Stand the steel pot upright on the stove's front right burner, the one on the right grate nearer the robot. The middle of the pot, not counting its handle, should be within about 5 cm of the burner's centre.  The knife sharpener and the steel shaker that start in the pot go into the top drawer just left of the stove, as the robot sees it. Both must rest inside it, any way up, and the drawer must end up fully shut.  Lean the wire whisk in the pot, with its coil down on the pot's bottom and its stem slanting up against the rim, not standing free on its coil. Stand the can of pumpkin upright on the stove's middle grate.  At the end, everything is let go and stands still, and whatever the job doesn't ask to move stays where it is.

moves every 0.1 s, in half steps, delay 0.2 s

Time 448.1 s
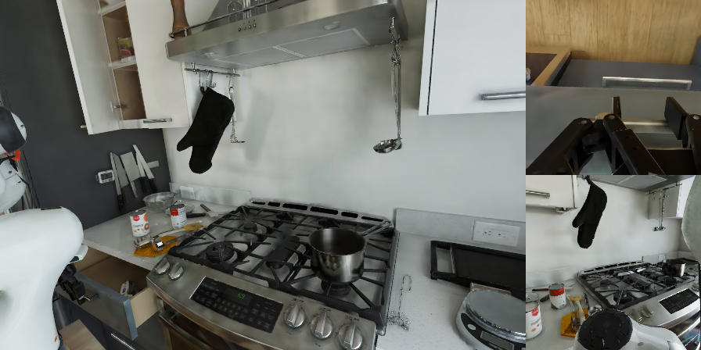C514 R320660455506599514412499548046e340504384

R543520584508498493500
R539520575506496492500
R541520580506496492500
R543520584506498492500
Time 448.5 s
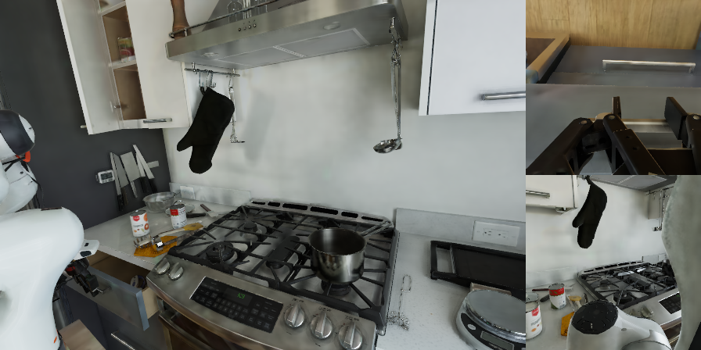C514 R326660464508598517413499549046e341507388

R537520574506498492500
R541522580506498492500
R543522584506498492500
R537522574504498491500
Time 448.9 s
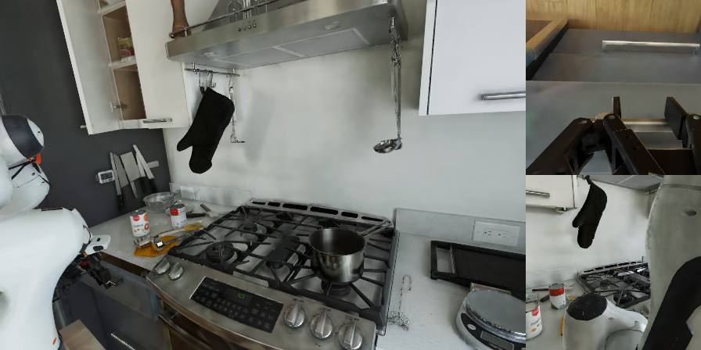C514 R332660475509597520413498549046e343510391

R535522573504498493500
R533524568504498493500
R523524552501496494500
R520524546501496494500
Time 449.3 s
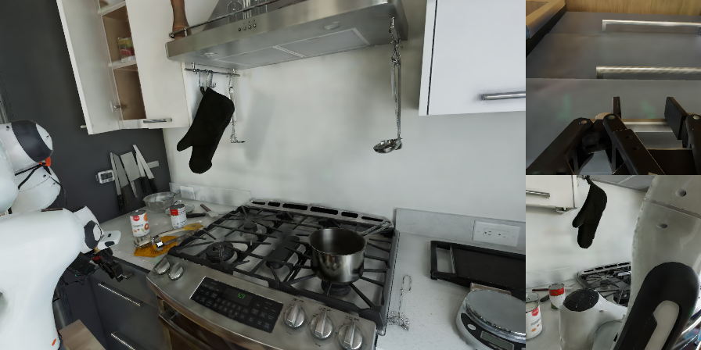C514 R338660485511597524413498549046e345513395

R514524538498496495500
R508522529498498495500
R506518528
R506514528
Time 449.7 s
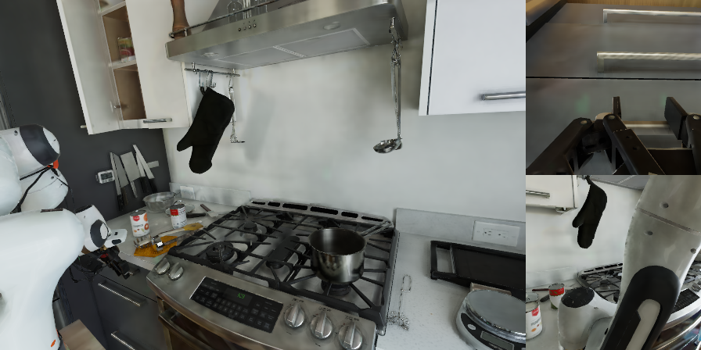C514 R341662489512597523413499549046e346516397

R506512528
R506512528
R502510519
R498508513
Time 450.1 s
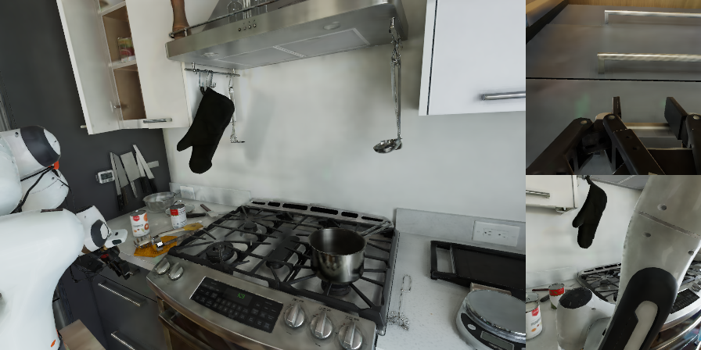C514 R340662489512597523413499549046e346516397

R497508510
R493508505
R491506500
R487506494
R485504490
R485504490
R487506491
R487506489
R489508490
R489508490
R490508488
R490508488
R492508489
